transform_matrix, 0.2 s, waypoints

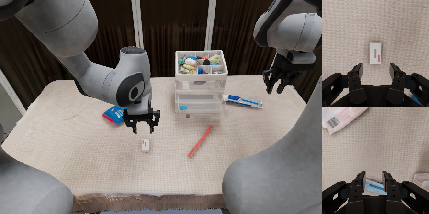R 503 -438 185, 0 0 -100, -2 100 0, 30. L 379 70 87, -1 0 -100, -7 100 0, 50. Camera -153 -36 675, 75 5 -66, 4 -100 -3
right matrix: -1.000 -0.023 0.001 0.503 -0.023 1.000 -0.003 -0.438 -0.001 -0.003 -1.000 0.185; gripper: 0.030
left matrix: -0.997 -0.070 -0.008 0.379 -0.070 0.998 0.002 0.070 0.008 0.002 -1.000 0.087; gripper: 0.050

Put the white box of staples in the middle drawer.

right matrix: -1.000 -0.024 -0.006 0.503 -0.024 1.000 0.002 -0.438 0.006 0.003 -1.000 0.185
left matrix: -0.998 -0.069 0.004 0.363 -0.069 0.998 0.000 0.067 -0.004 0.000 -1.000 0.044
